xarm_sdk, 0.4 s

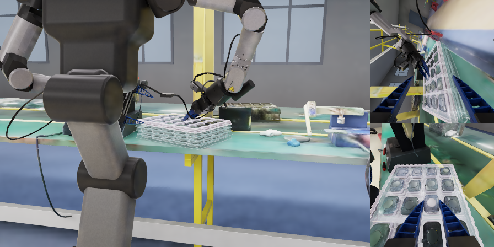R 334 -210 79, 35 72 -59, 90 -43 0, 39. L 214 -63 130, 5 -96 -29, -39 25 -89, 102. Camera -1062 -526 328, 96 23 -18, 23 -97 0
right.set_servo_cartesian([334.1, -210.0, 78.7, 179.7, -53.7, 64.5])
right.set_gripper_position(320)
left.set_servo_cartesian([214.1, -63.5, 130.0, -108.0, -21.1, -170.2])
left.set_gripper_position(850)

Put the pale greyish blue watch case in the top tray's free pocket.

right.set_servo_cartesian([334.2, -210.3, 78.8, 179.7, -53.7, 64.5])
right.set_gripper_position(445)
left.set_servo_cartesian([214.1, -63.5, 130.0, -108.0, -21.0, -170.1])
